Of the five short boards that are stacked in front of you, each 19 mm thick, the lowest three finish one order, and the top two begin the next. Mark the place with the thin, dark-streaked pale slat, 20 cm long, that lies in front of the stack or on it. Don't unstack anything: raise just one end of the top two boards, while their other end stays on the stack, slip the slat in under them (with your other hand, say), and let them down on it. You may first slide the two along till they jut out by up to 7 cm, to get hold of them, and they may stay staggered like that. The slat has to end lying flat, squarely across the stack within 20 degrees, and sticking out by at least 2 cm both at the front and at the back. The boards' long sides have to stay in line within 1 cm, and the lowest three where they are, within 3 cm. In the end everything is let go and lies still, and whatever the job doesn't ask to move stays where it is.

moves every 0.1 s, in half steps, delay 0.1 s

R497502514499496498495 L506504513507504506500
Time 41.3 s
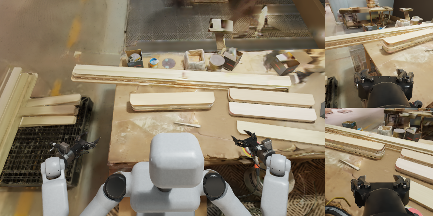C563 R611774347469560574592499539088e608742206 L393772344533557575592499461088e394737201

R497506528497492497500 L511510526514508511500
R499508538497488497492e551452537 L521516534516512517500e489496509
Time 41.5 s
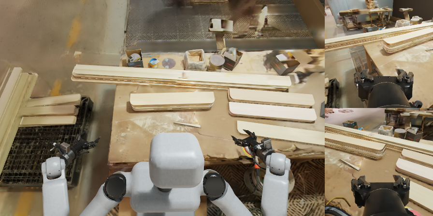C563 R610775350468561572591499542084e611740209 L393773346532555577591505459088e393737202

R501508539497488497494e552442540 L523518538520514520500e487496510
R501516552493484494487 L529524546524518525494
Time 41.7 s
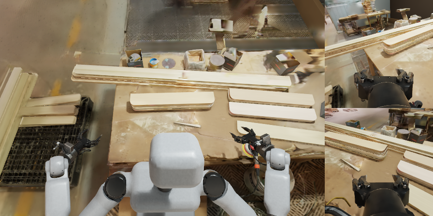C563 R609775353465561571589498545081e615737212 L394774349531552579589513456088e393737202

R497516569493480494490 L534528557529520527494
R495518579492476492483 L538528562532522528493
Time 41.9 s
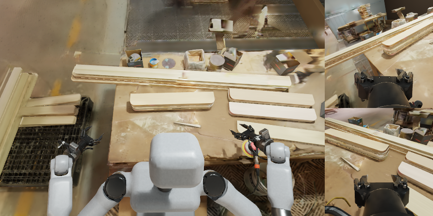C563 R609776359462564567586497551073e622733220 L397776355531548582584527452085e391738204

R498522581492476492488e566452617 L536530563532520530500
R497520584492474492482e556452624 L536530563532520530500
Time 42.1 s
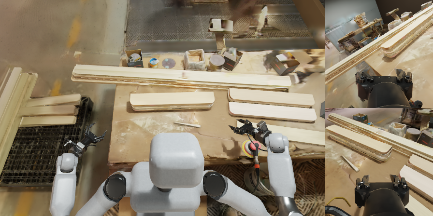C563 R608778368458566562580496559064e629729231 L400778361533541585576542451081e387740208

R501522582491474493488 L539532564531522530500
R501518587492476492482 L534532564531522532495
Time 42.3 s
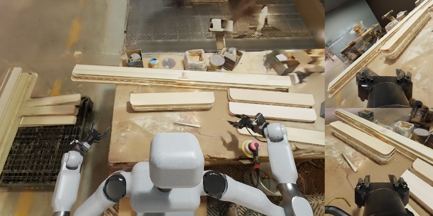C563 R606780376453569555574496567054e635725244 L403781368535534587566557451080e383742213

R503520588492478492487 L534532564533522531495
R501522587492476492482 L532532564532522530494
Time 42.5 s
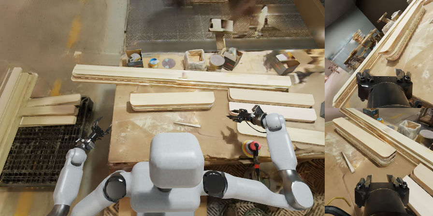C563 R605781385450572549567496574043e638723258 L407783375538527588554571455078e379743220

R502520586492476492488 L532534564531522530500
R502520586492476491482 L530534565531520532495
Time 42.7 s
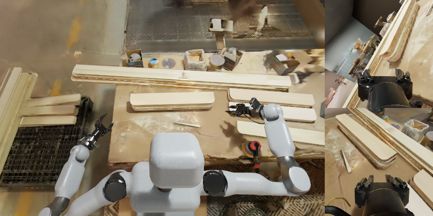C563 R604783394447574542559496581033e639721272 L410786382542521588542582461074e374744228

R505520587492476491487 L530534565531520532500
R503520583492478492483 L530532563531522532500
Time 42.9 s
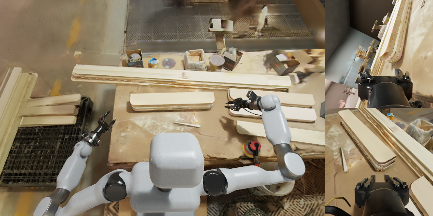C563 R603785402446577534550497586023e637719287 L413789388546515587529590469072e370744238

R508520579492480492489 L528532564531520532500
R510516563493486494492 L522526556526516526500
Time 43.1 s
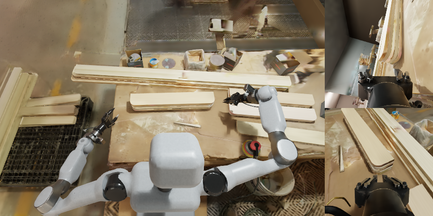C563 R602786411445579527542498591012e633718301 L417792394552511585515596478071e368747248

R511512550496490495500 L519518549521512519500e516566547
R512512538497492497492 L514510542518510516495e514550542
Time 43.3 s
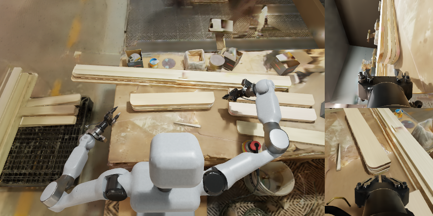C563 R601787417445580522536499593006e628718311 L419795399556509583505599486071e369753253

R507512536497492497494 L514510537517510514495
R507508521 L506506524510506509500
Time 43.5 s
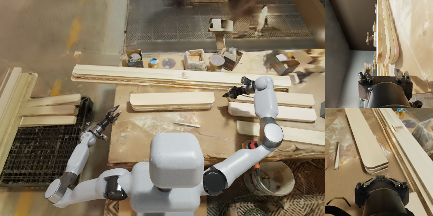C563 R602788420445581519532500595000e624718318 L421796403559507581499600492068e370758257

R508504508e493490509 L500502509
R507502497e501490497
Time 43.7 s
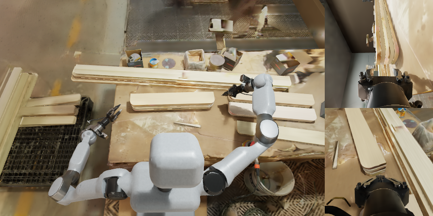C563 R602789422445581518532500595000e622718321 L421796405560506580497600495066e371761259

R504500500
hold
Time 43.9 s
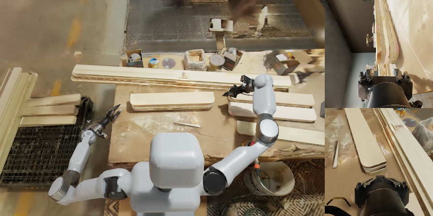C563 R602789422445582518532500595000e622717321 L421796405560506580497600495066e371761259

hold
hold
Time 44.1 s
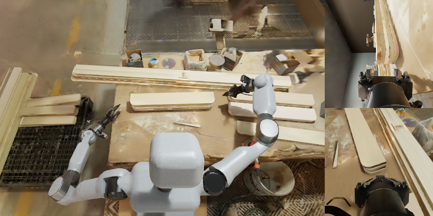C563 R602789422445582518532500595000e622717321 L421796405560506580496600495066e371761259

hold
R491512500
R482524499
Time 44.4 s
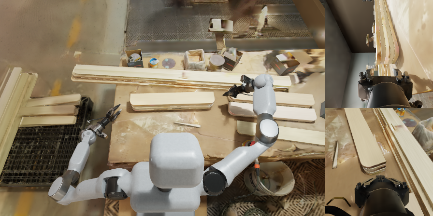C563 R602789422445582519532499595000e622717321 L421796405560506580496600495066e371761259

R468544496
R462554497
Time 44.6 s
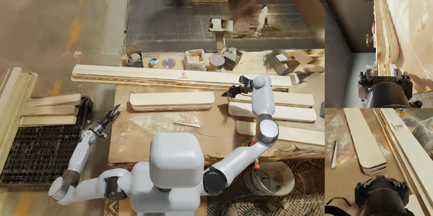C563 R599793423445582519532499595000e622718321 L421796405560506580496600495066e371761259

R458546494
R463532494
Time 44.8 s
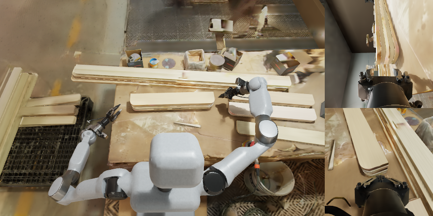C563 R596797423445582519532499595000e622719321 L421796405560506580496600495066e371761259

R468514496
R472506497e500486500
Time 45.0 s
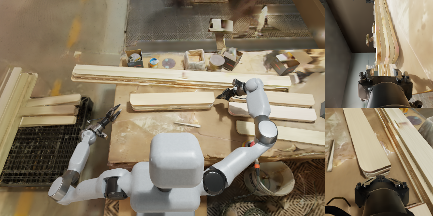C563 R593799422445582519532500595000e622720321 L421796405560506580496600495066e371761259

R468502496e500484500
R461500495
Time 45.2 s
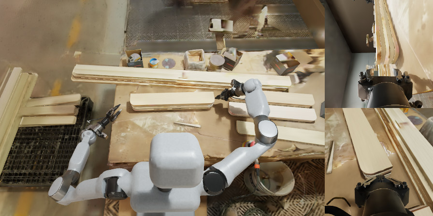C563 R591800422446582519533500594000e623719320 L421796405560506580496600495066e371761259

R447498494
R443496494
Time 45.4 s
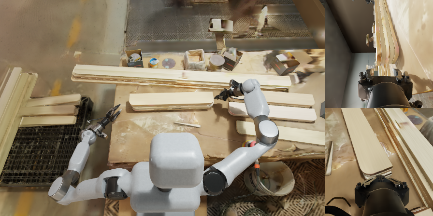C563 R588800422446582520534500594000e623718320 L421796405560506580496600495066e371761259

R446496495
R451496497
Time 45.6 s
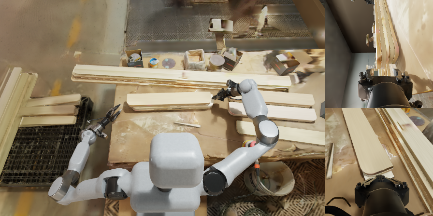C563 R584800422446582519533500594000e623717320 L421796405560506580496600495066e371761259

R466496497
R477494497
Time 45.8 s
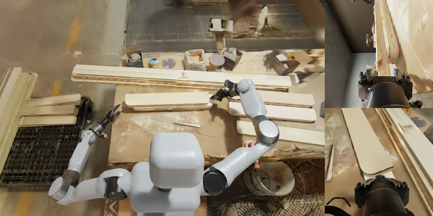C563 R581801422446582519533500594000e623717320 L421796405560506580496600495066e371761259

R485494500
R487494499
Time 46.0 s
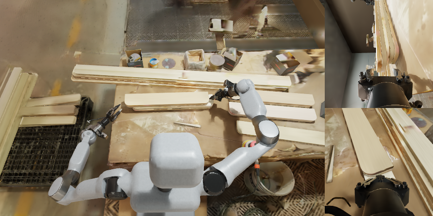C563 R581800422446582519533500594000e623717320 L421796405560506580496600495066e371761259

R487496499
R487496499
R487496499
R491496500
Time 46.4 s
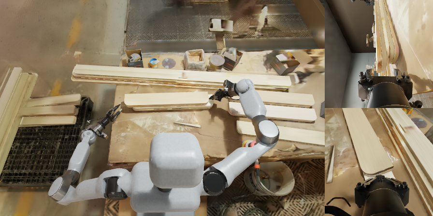C563 R580800422446582519533500595000e623717320 L421796405560506580496600495066e371761259

R496498500
hold
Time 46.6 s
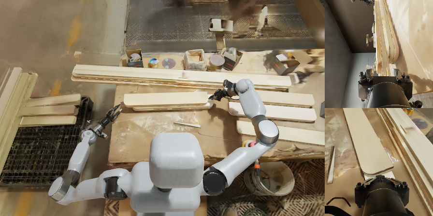C563 R579800422445582518532500595000e623717320 L421796405560506580496600495066e371761259

hold
R504482500
R509466500
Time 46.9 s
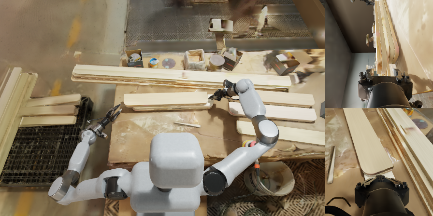C563 R579800422445582518532500595000e623717320 L421796405560506580496600495066e371761259

R518436497502500499514
R529420492501500497506
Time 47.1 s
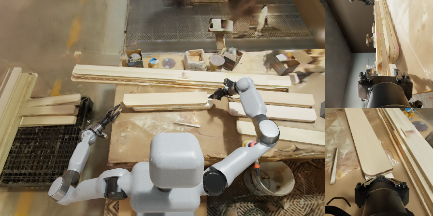C563 R579795421445581517531500595001e623715320 L421796405560506580496600495066e371761259

R518436451501496497516
R500464409501492497512
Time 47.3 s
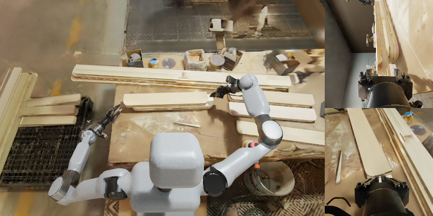C563 R580786419445581517529500596007e625713316 L421796405560506580496600495066e371761259

R484496378499488498526
R471508373500486500519
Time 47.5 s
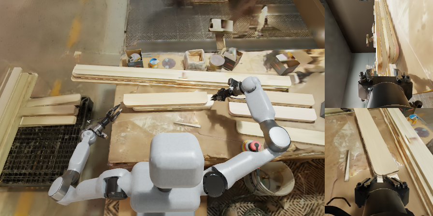C563 R579783409444582515526499597019e629712308 L421796405560506580496600495066e371761259

R471534377499488498519
R473552383499488498510
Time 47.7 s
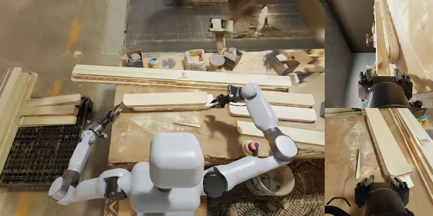C563 R576784396443581513521499598033e634714298 L421796405560506580496600495066e371761259

R478564398497488499506
R484572413497492499500
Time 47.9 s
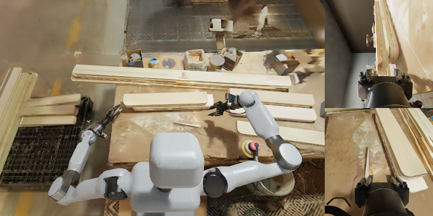C563 R572791383443581509515499599041e636716289 L421796405560506580496600495066e371761259

R493560438499496498500
R498544455
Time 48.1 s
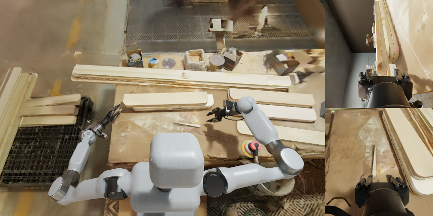C563 R570795377443582508513499599041e637717286 L421796405560506580496600495066e371761259

R503524481
R508514492
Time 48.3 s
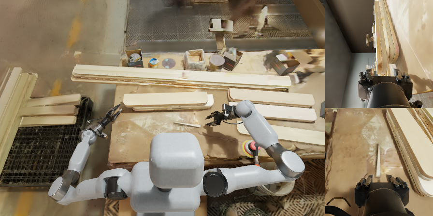C563 R569798374442581507512499599041e638718284 L421796405560506580496600495066e371761259

R511508500
R513508501
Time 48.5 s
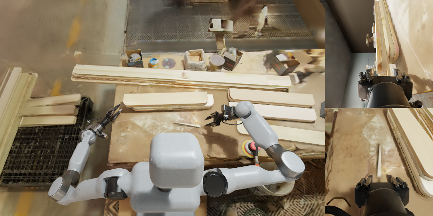C563 R569798373442581507511499599041e638718283 L421796405560506580496600495066e371761259

R514508503
R514508503
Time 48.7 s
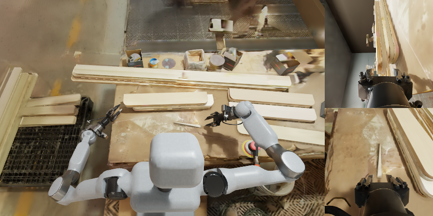C563 R569798373443582507511499599041e638718283 L421796405560506580496600495066e371761259

R512508502
R507506501
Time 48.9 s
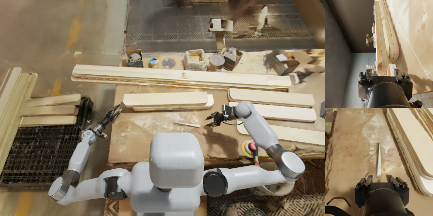C563 R570799373443582507512499599041e638718283 L421796405560506580496600495066e371761259

R504502500
hold
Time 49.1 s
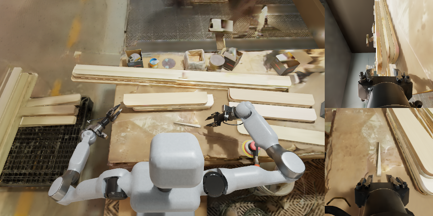C563 R570799373443582508513500599041e638718283 L421796405560506580496600495066e371761259

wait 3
R492512501 L506500508501498497500
R486522502 L512502517503498497500
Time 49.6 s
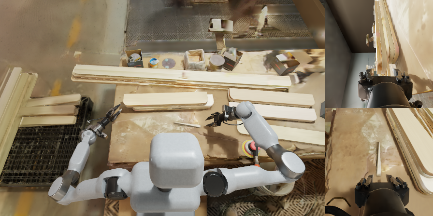C563 R570800373443582508513499599041e638718283 L422796405560506580497600495066e372761260

R471540499 L522504530507500495500
R461550500 L525506542508498494500
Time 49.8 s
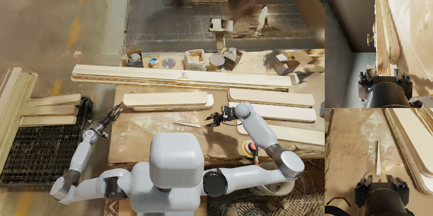C563 R568803375444582509514499599041e637718285 L424797408560503580498600497066e374766262

R457556497 L526502545506498493500e519534540
R458552499 L526500541e513520540
